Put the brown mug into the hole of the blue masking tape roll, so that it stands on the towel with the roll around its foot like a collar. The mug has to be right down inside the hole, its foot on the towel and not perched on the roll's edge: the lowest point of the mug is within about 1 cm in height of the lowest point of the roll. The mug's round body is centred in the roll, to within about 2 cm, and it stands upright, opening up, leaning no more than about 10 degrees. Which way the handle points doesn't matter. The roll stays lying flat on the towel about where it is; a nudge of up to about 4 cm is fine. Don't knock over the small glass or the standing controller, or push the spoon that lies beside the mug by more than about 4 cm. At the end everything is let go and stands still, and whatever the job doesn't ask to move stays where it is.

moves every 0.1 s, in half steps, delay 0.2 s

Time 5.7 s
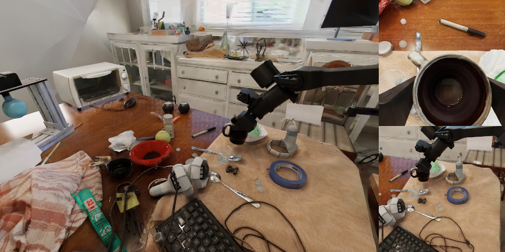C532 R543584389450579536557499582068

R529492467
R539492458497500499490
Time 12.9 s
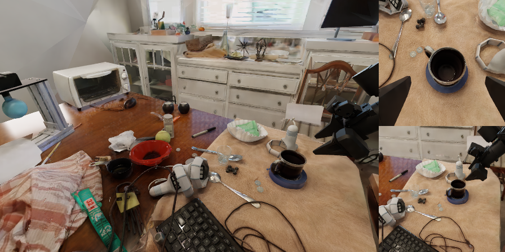C532 R587576347450580533557501582086

hold
hold
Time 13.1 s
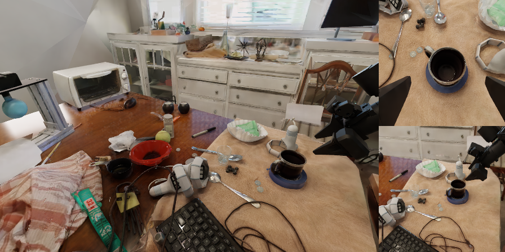C532 R587576347450580533557501582086

hold
hold
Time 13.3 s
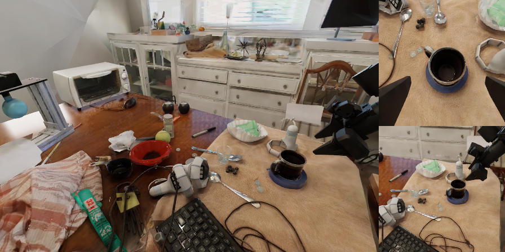C532 R587576347450580533557501582086

hold
hold
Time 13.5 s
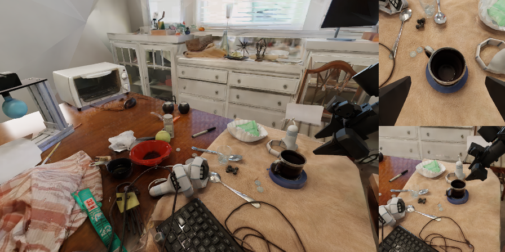C532 R587576347450580533557501582086

done
